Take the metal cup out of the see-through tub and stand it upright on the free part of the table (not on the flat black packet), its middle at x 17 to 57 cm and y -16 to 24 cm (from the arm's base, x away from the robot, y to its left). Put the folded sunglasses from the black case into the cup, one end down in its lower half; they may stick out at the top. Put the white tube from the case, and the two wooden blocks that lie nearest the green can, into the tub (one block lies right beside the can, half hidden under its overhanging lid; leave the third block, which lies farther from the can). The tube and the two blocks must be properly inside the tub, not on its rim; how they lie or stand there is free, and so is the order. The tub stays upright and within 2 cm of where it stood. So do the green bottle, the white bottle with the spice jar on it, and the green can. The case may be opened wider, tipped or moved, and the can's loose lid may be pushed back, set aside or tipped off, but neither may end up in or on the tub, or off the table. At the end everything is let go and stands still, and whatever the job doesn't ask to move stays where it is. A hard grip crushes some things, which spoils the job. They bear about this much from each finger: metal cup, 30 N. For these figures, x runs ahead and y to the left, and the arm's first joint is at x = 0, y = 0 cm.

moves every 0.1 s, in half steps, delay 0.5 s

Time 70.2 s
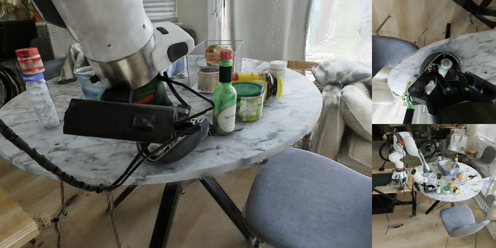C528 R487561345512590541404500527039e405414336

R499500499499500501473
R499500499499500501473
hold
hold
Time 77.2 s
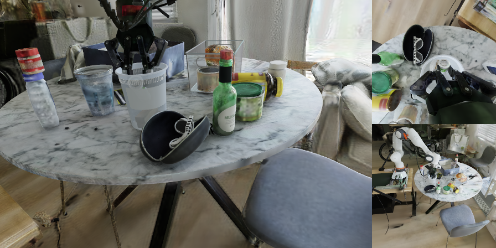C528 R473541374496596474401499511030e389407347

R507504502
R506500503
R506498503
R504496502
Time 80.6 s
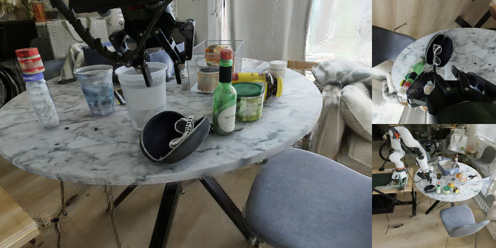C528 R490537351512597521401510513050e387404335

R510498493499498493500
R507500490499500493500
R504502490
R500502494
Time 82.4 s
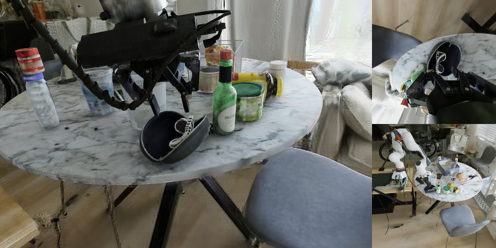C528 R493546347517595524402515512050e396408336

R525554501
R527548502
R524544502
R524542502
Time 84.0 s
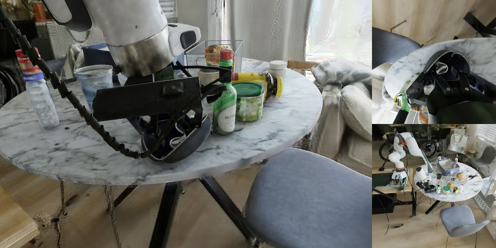C528 R494563347517596524402515512050e407416338

R494508500500500503460
R494508500500500503460
R494508500500500503460
R492508500500500503462
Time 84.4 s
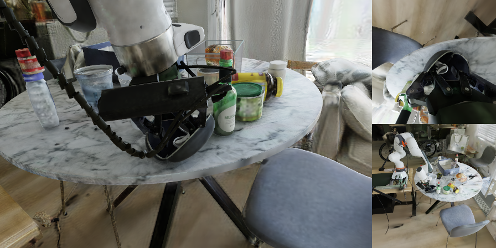C528 R496563347518595524402515512050e408417338

R492508500500500503462
R492508500500500503462
R492508500
R492508500
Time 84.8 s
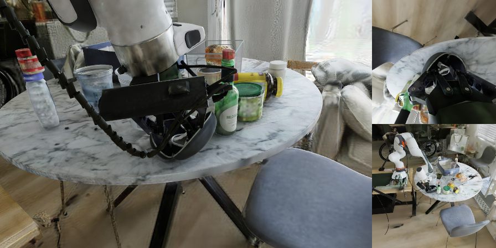C528 R496563347518595524402515512038e408417338

R492508500
R492508500
R492506500
R492506500
R492506500
R492508500
R492508500
R492506500
R492506500
R492506500
R489482500
R484458501
R479428501
R472398502
R464370506494500506490
R456356509488500508490
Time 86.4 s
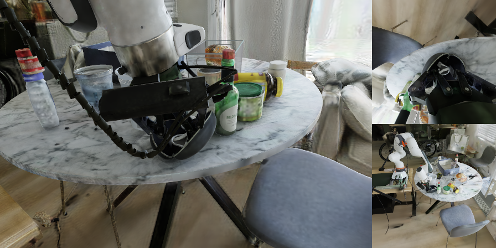C528 R496563347518595524402515512038e408417338

R452338513476500512490
R449374513480502511490
R450362512473502512490
R433364520460502516490
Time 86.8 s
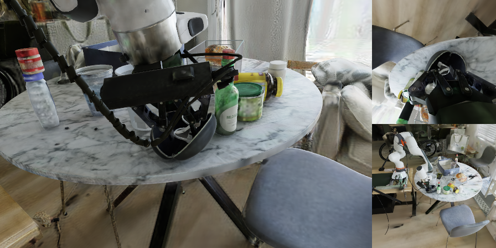C528 R498555346518596523402516511038e403413337

R423352529447502517490
R401362556437500515490
R381376572432500515490
R364408583429500515490
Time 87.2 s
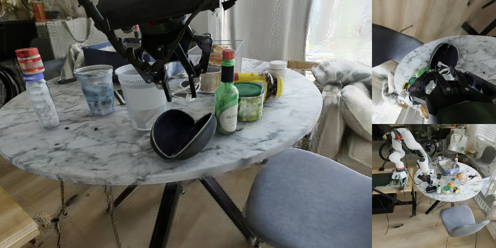C528 R497538349516598514401515507038e392406336

R361430586426500512490
R364448583426500510490
R371458579428500508490
R378466578426500507490
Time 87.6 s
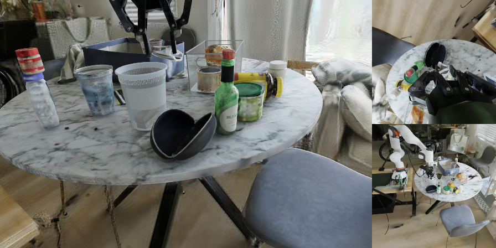C528 R488519356507599489400507499038e381402335

R383470581423498507490
R402478574424498504490
R419484569425498502490
R457494544436500500490
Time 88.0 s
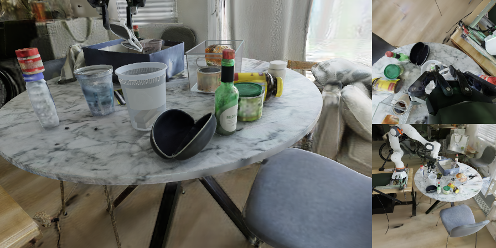C528 R462509375498588453400494493038e376402342

R488500522449500496490
R511492503465502492490
R520480492478504488490
R520468489485504487490
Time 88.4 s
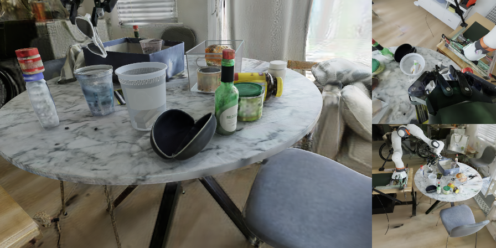C528 R443508387494571429402484492038e379406354

R519460488488504484490
R516460485490502484490
R515464483490502484490
R509472486492502488490
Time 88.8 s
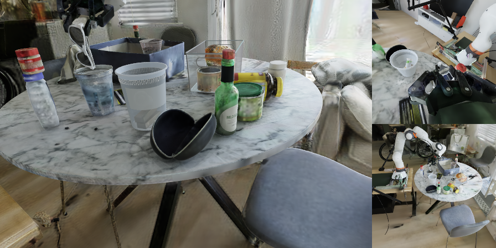C528 R437513393493554416403477494038e385414367

R503480489495502491490
R500486494497500494490
R497492497
R496496498
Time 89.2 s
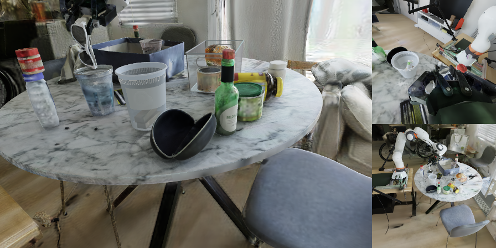C528 R438511393493551415403478495038e386416369

R497500497
R499502496
R497504494
R497504494
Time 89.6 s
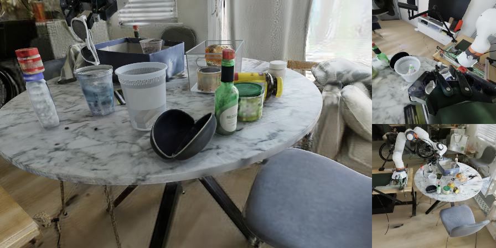C528 R440508392494549413402482497038e386416369

R499504496
hold
hold
hold
hold
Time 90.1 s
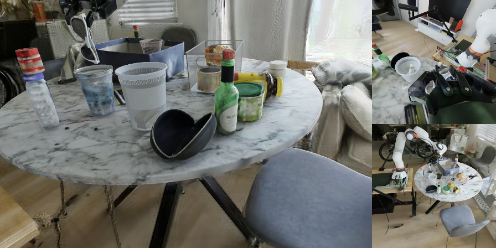C528 R439508392495549413402483497038e385415369

hold
hold
R501504501
R504532504
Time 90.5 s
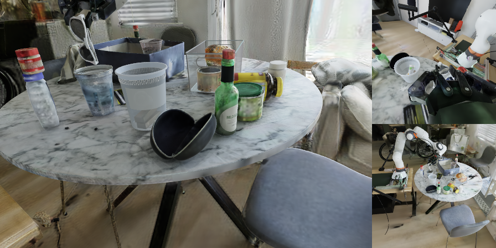C528 R439508392495549413402483497038e385415369

R506560506
R504590504
R506612503
R503620503
R503618503
R501598501
R499576501
R500548503
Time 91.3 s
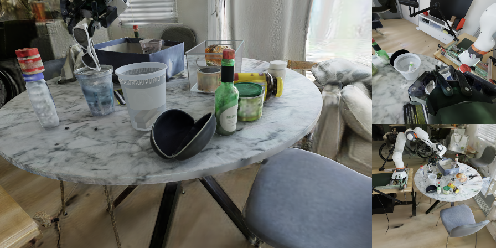C528 R439515392496550414402483495038e386417370

R500526503
R501512504
R501508504
R501508504
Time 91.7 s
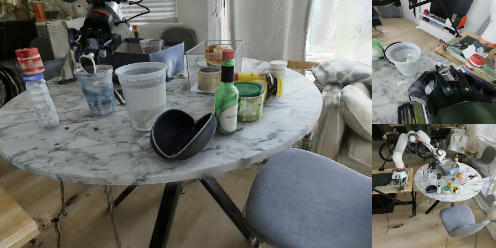C528 R439530392496550413402482494038e389422375

R501508504
R501508504
R501508504
R500508506
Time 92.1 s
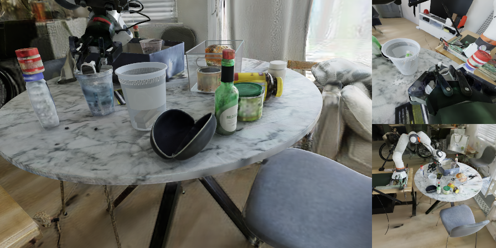C528 R439534391496549413402482494038e391424376

R498506507
R498504507
R497502506
R496500504
R496498501
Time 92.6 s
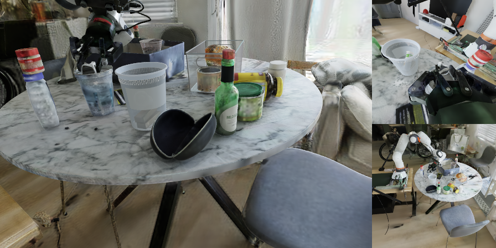C528 R439534391496549413402483495038e391424376

R496496501
R496496498
R497496497
R497496497
